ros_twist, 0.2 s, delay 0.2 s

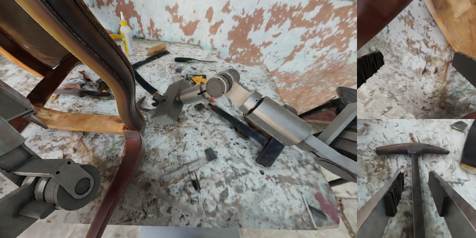R 573 178 43, 31 62 -72, 92 -38 7, 33. L 427 545 99, 4 2 -100, 66 -75 1, 96. Camera 243 122 482, 53 -10 -84, -5 -100 8

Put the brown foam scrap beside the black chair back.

right_twist: {linear: {x: 0.107, y: -0.228, z: 0.076}, angular: {x: -0.27, y: 0.21, z: -0.26}}
right_gripper: {position: 0.060}
left_twist: {linear: {x: 0.000, y: 0.000, z: 0.000}, angular: {x: 0.00, y: 0.00, z: 0.00}}
left_gripper: {position: 0.095}
